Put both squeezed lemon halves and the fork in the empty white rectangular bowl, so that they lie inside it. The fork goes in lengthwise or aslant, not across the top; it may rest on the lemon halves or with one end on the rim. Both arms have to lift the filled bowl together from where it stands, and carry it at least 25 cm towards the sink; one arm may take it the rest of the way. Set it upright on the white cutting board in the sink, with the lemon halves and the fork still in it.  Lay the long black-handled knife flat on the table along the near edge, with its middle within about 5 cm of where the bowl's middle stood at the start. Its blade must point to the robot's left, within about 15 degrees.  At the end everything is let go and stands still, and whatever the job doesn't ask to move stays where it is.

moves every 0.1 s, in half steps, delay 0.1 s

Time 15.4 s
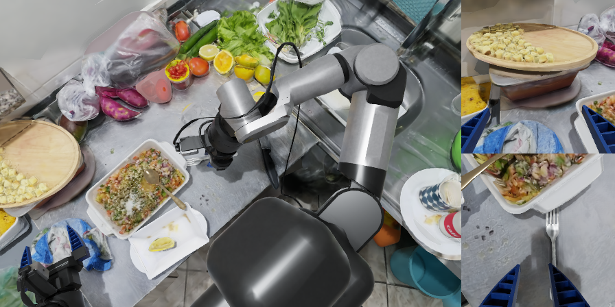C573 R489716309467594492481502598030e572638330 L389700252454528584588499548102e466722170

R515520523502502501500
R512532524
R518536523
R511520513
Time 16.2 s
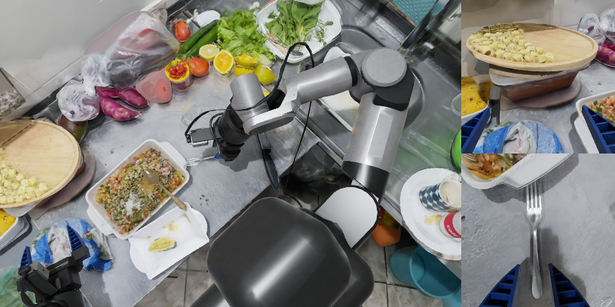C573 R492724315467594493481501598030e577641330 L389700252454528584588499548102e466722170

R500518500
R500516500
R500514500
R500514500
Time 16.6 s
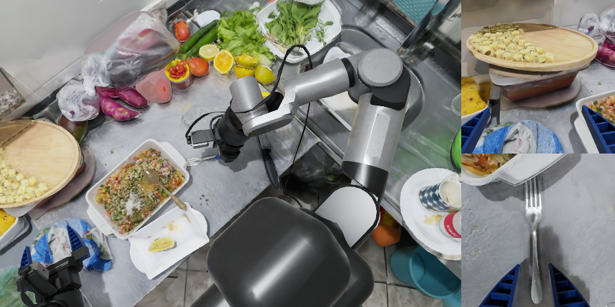C573 R492727315467594493481501598030e577643330 L389700252454528584588499548102e466722170

R502514501
R502508501
hold
hold
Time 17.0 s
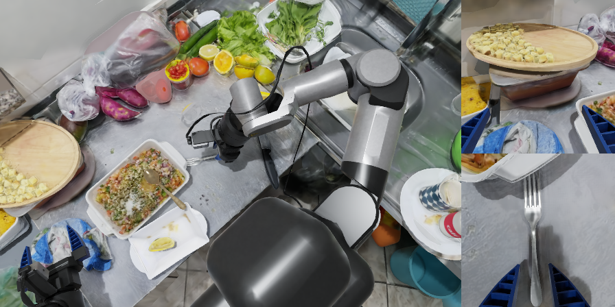C573 R492728315467594493482501598030e576644330 L389700252454528584588499548102e466722170

hold
R492516497502500501500
R486530495500502503500
R493540492
R498542496
R498534496
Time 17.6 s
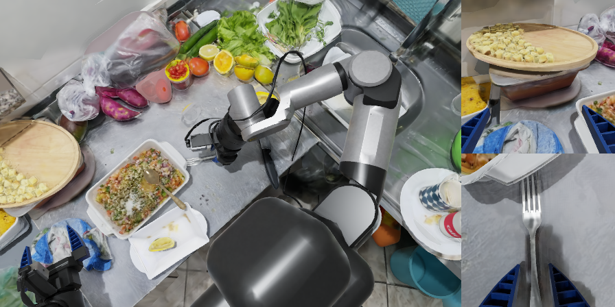C573 R490735315465594494482500598030e574646331 L389700252454528584588499548102e466722170

R500528497
R500516500500500500471
R501506498500500500471
R498500499500500500485
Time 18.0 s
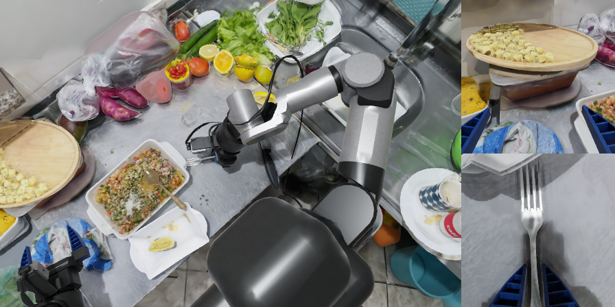C573 R490739314465594494482500598007e574648331 L389700252454528584588499548102e466722170

R500500500500500500494
R500500500500500500494
R501500498500500500494
R523490502
R546480509
R542458511
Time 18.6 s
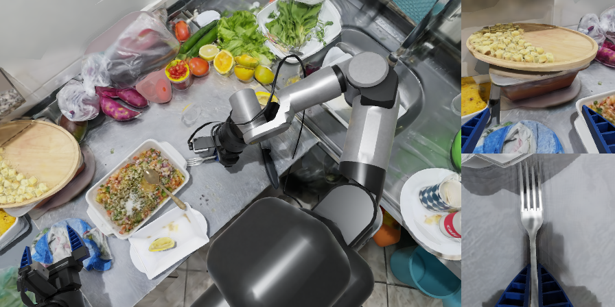C573 R494737315466594493482500598007e577646330 L389700252454528584588499548102e466722170

R528442506
R509432502
R498430496503500500494
R487434478504496498494
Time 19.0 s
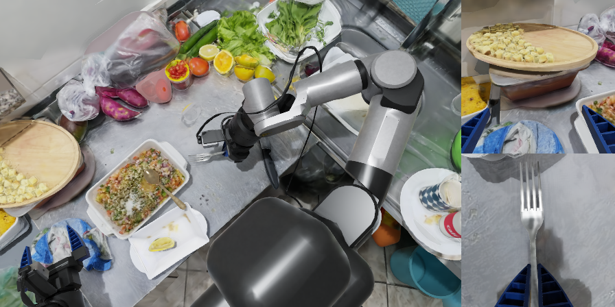C573 R498725315467594493483501598007e582640328 L389700252454528584588499548102e466722170

R479440465502494497494
R474452451502490497494e457502511
R470462446504490495494e446506513
R472474437502490494494
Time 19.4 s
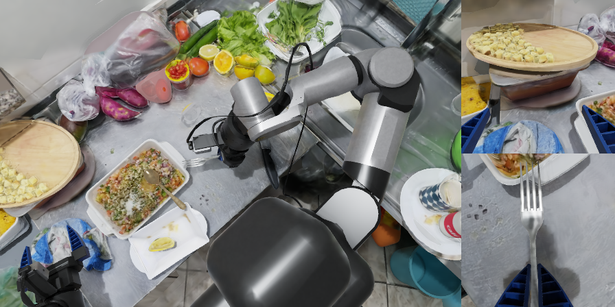C573 R494716306471596493479500598007e574639329 L389700252454528584588499548102e466722170

R470478436504490495494
R471484434504490495494
R473490433502490497494
R474496434501492496494
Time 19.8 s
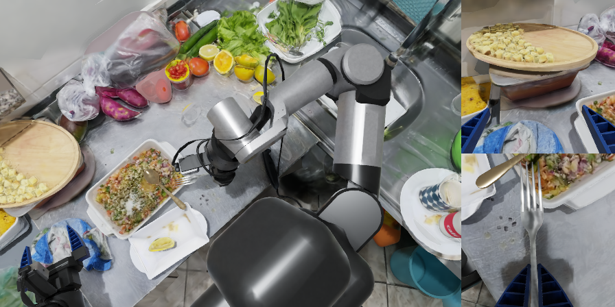C573 R489712292475597493473500596007e559638330 L389700252454528584588499548102e466722170

R474500434502492494494
R473500435504492495494e421472476
R473500435504492495494e423464470
R473500438504492495494
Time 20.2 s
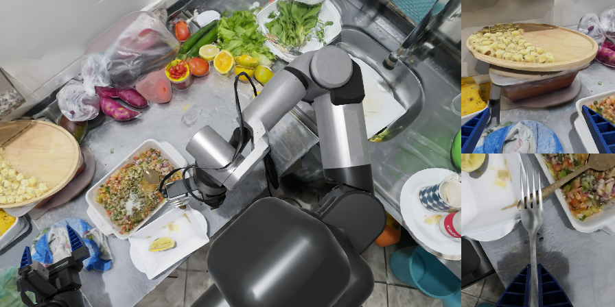C573 R484713279480598493469500595007e543636326 L389700252454528584588499548102e466722170

R473500435502492494494
R475500437502494494494
R475500437504494495494e434472451
R477502441504494495494e442470450
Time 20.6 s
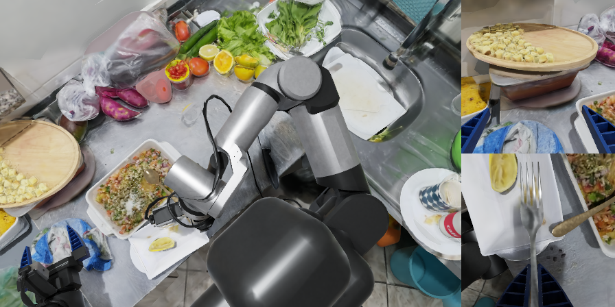C573 R479713265484599493464501593007e529633319 L389700252454528584588499548102e466722170

R477500453502494497494
R484500461
R491500478
R491500481501498498494
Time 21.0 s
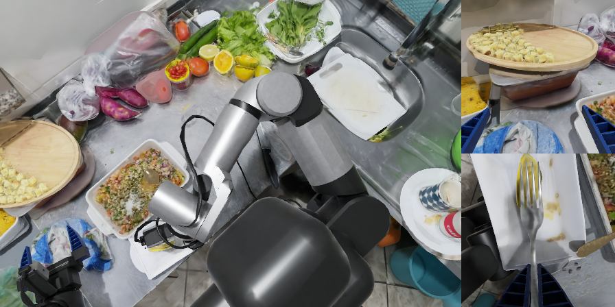C573 R475714257486599494462500592007e521630312 L389700252454528584588499548102e466722170

R490498480
R493498480501498498494
R495498484
R493498485501498498494
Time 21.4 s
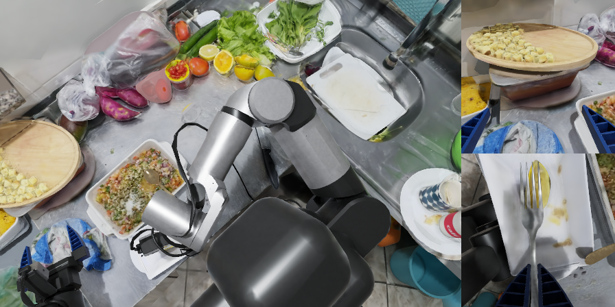C573 R474714253488599495461500592007e517630309 L389700252454528584588499548102e466722170

R494498488
R494498488
R495498489
R495498489500498500494
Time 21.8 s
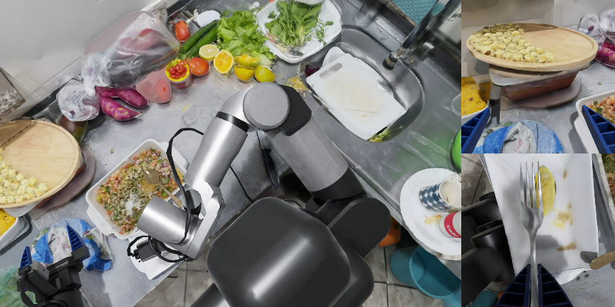C573 R473714251488599495460500592007e515630307 L389700252454528584588499548102e466722170

R496498492
R498498496
hold
hold
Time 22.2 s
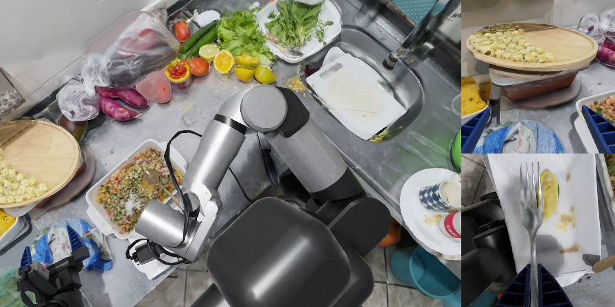C573 R473714250488599495460500592007e514631305 L389700252454528584588499548102e466722170

R494520491
R489544485500500497494
R494560488
R496562492
R502550497
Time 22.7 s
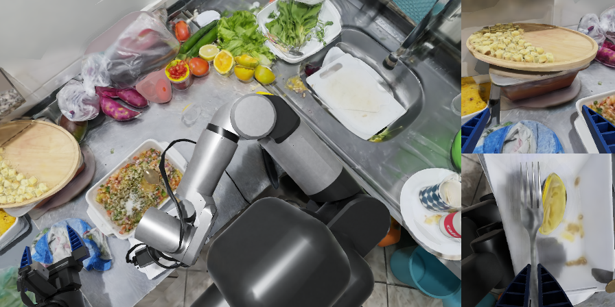C573 R471724248489599495459500591007e511635303 L389700252454528584588499548102e466722170

R503540500
R502522501500500500514
R503508500500500500514
R500502500500500500510
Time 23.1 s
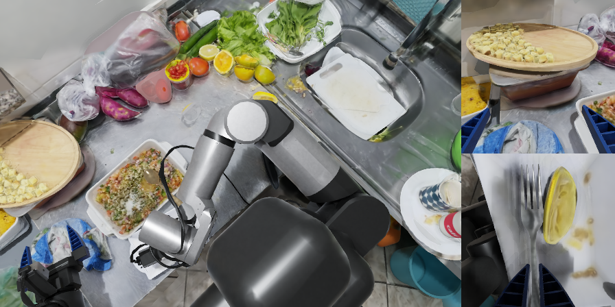C573 R471729248489599495459500591019e509638303 L389700252454528584588499548102e466722170

hold
hold
hold
R505476504
R507450508
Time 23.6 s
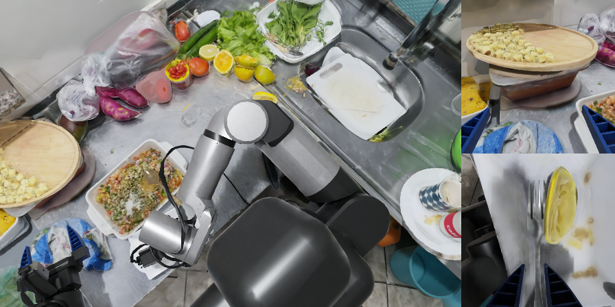C573 R472728248490599495460501592019e511637304 L389700252454528584588499548102e466722170

R510438520499502502500
R516442532499504502500
R524460548500508503500
R527476557500510503500
